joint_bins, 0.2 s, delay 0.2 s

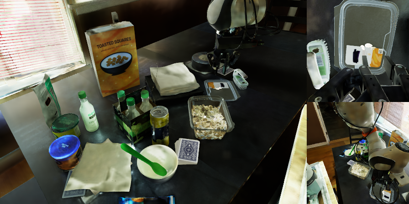R joints -21 23 -11 -132 8 154 14, 440 -291 95, 0 0 -100, 80 61 0, 31. Camera 206 496 533, 49 -63 -60, -81 -58 -5

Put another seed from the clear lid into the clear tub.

127 131 129 128 129 131 127 90
